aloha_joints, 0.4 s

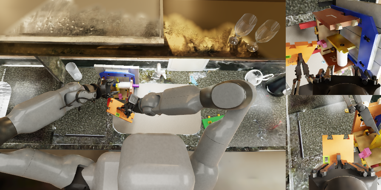R joints 69 73 -108 123 121 -11 3, 341 111 146, 13 55 -83, 96 -28 -3, 10. L joints 83 42 -44 -126 122 -4 -18, 435 118 249, 42 -51 -75, 86 -3 50, 47. Camera 50 -5 1217, 33 -1 -94, 1 -100 1
[1.441, 0.725, -0.760, -2.201, 2.136, -0.072, -0.322, 0.52, 1.205, 1.272, -1.889, 2.146, 2.111, -0.190, 0.061, 0.11]

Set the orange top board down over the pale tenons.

[1.441, 0.725, -0.760, -2.201, 2.136, -0.072, -0.322, 0.51, 1.162, 1.255, -1.872, 2.141, 2.085, -0.203, 0.085, 0.00]
